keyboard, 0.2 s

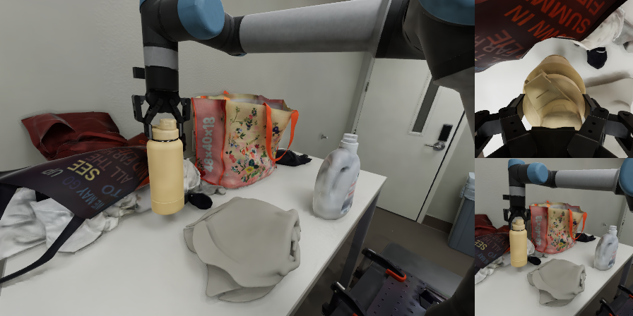R -184 107 488, -1 100 1, 76 0 65, 67. Camera 400, 2 31 95, 100 -7 0

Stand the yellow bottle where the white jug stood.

> a13 f22 x40
